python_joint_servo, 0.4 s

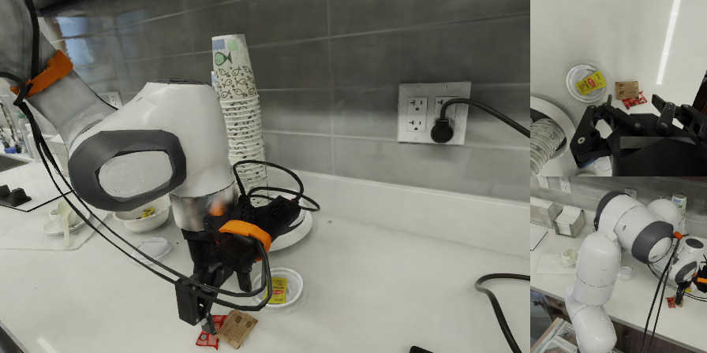R joints -35 12 10 -142 -7 155 -116, 433 -196 47, 0 -2 -100, -99 -14 0, 89. Camera 215 -515 423, 67 64 -39, 65 -75 -11
arm.servo_j([-0.604, 0.214, 0.169, -2.485, -0.114, 2.702, -2.032])
arm.gripper.move(0.089)

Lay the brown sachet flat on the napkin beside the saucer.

arm.servo_j([-0.621, 0.242, 0.175, -2.435, -0.097, 2.665, -2.097])
